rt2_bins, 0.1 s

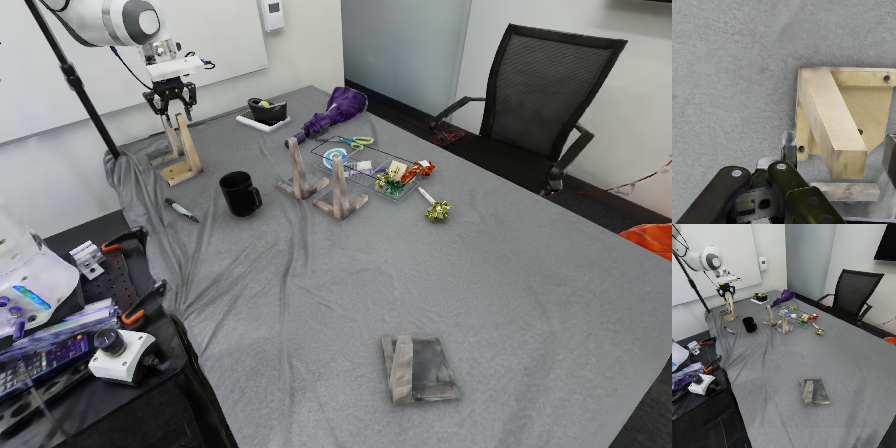R 426 344 180, -6 -1 -100, -99 -8 6, 56. Camera 263 -713 611, 40 62 -68, 81 -59 -6

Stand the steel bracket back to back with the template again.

0 127 135 137 128 128 128 94
